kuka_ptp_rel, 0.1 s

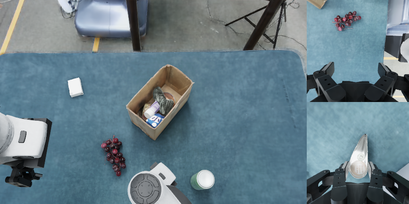R joints 22 6 18 -165 -7 169 46, 253 -18 37, -2 0 -100, -69 -72 1, 37. L joints 0 -41 1 -153 -1 112 44, 329 248 319, -1 -2 -100, -100 -3 1, 85. Camera 243 -35 885, 39 1 -92, 3 -100 0

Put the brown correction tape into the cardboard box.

R: PTP_REL {A1 0.21, A2 -1.73, A3 -1.29, A4 1.56, A5 0.99, A6 -3.13, A7 2.04}
R: GRIP(0.4)
